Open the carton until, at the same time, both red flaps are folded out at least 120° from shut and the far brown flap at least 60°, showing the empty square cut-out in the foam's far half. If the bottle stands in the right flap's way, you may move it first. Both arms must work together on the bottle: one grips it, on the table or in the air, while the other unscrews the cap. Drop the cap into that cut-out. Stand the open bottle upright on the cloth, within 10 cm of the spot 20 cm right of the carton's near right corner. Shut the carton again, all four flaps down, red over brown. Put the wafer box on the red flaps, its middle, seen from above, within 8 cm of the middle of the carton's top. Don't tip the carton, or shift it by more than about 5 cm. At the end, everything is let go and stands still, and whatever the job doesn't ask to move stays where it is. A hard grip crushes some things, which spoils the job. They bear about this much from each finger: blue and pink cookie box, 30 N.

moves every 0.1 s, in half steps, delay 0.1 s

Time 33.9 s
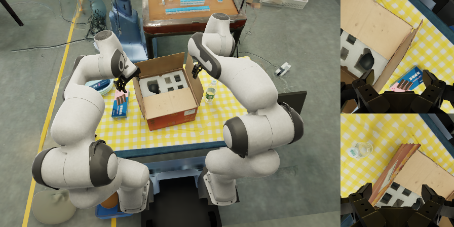C562 R534706419486599497432488427085e562630303 L445706400514599503433512427085e432631279

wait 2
R501528506500496502500 L506528501
R502554516500494502500 L510554503500496498500
R503580525500492502500 L514578504500494498500
R503600537501490504500 L518596501499492496500
R511598540499490508494 L507586493499492490493
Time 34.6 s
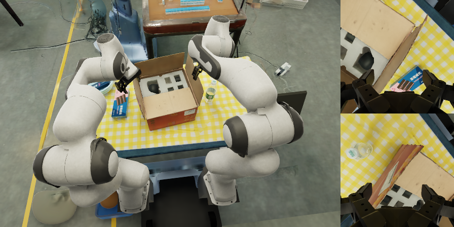C562 R535712420486599496433488426085e562630305 L445714402513599504433511426085e433631281

R520588541498490514494 L496570487503492482493
R535566537497494522484 L476546481506492475484
R548548535496496526489 L461530476508496469490
R552538532496496526485 L457524474508498469487
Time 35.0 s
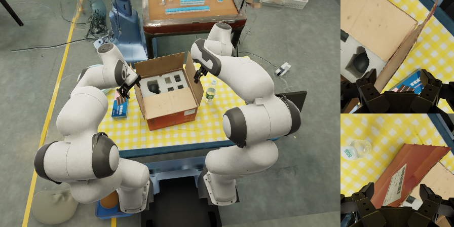C562 R538722423480598493436482425074e563630311 L443723402518598504436515424073e433631283

R546534529499496524495 L465520473510498471495
R533530525497496520500 L477516475510498473500
R515524520498496514500 L493508477509498479500
R510522518496496512500 L499504478507498481500
